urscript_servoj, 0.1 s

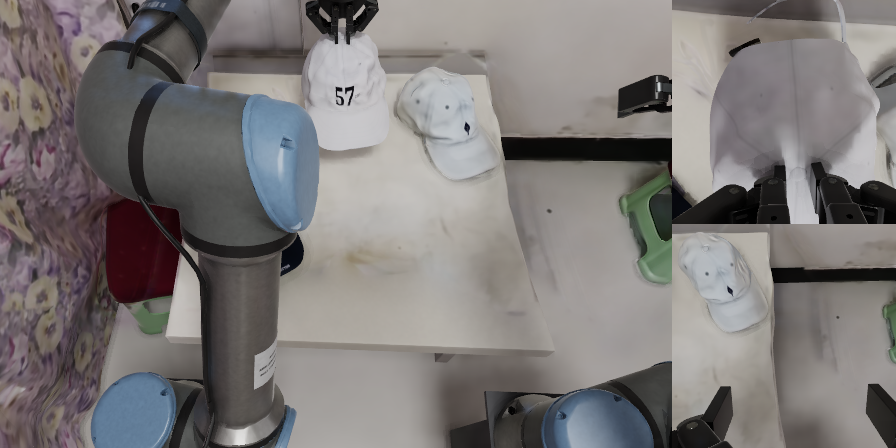R joints -72 -54 -112 -77 82 15, 374 -359 420, 45 0 -89, 1 -100 1, 88. L joints -100 -123 -62 -85 90 -17, 690 51 230, 0 0 -100, 12 -99 0, 17. Camera -41 28 902, 45 3 -90, 4 -100 -1
servoj([-1.2531, -0.9486, -1.9599, -1.3508, 1.4336, 0.2573]) # right
rq_move(0) # right
servoj([-1.7406, -2.1502, -1.0825, -1.4769, 1.5729, -0.2983]) # left
rq_move(206) # left

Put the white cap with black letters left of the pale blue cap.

servoj([-1.7513, -2.2084, -1.1443, -1.3577, 1.5728, -0.2994]) # left
rq_move(255) # left
